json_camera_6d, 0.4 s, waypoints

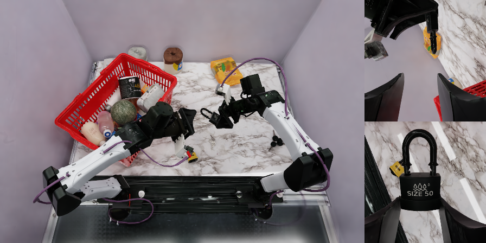R 158 -8 880, -73 20 65, 38 -67 63, 57. L 31 -12 781, 80 -5 60, -48 54 69, 49. Camera 973, 2 -47 -88
{"right": {"position": [0.158, -0.008, 0.880], "rotation": [-0.563, -0.713, -0.418, 0.381, -0.673, 0.634], "gripper": 0.057}, "left": {"position": [0.031, -0.012, 0.781], "rotation": [0.358, 0.842, -0.404, -0.481, 0.537, 0.693], "gripper": 0.049}}

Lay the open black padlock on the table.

{"right": {"position": [0.232, -0.003, 0.961], "rotation": [-0.437, -0.890, -0.126, 0.795, -0.448, 0.410], "gripper": 0.017}, "left": {"position": [0.031, -0.012, 0.780], "rotation": [0.358, 0.842, -0.403, -0.479, 0.537, 0.695], "gripper": 0.050}}
